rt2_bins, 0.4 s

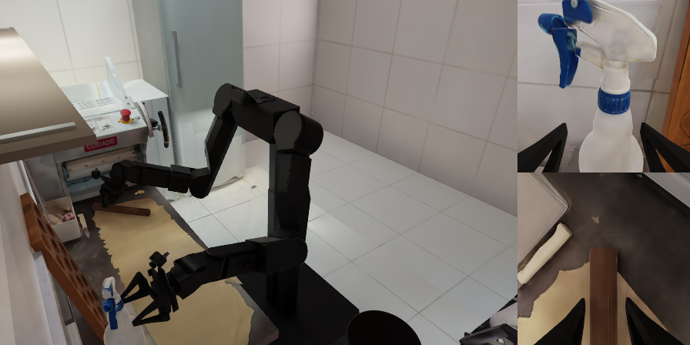R 513 -368 35, 46 -15 -88, -69 -69 -24, 41. L 638 392 210, 99 14 -6, 14 -99 0, 74. Camera 733 1026 867, -50 -72 -48, -82 57 0

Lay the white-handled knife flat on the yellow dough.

0 135 131 144 137 118 109 148 94 105 131 128 129 113 83
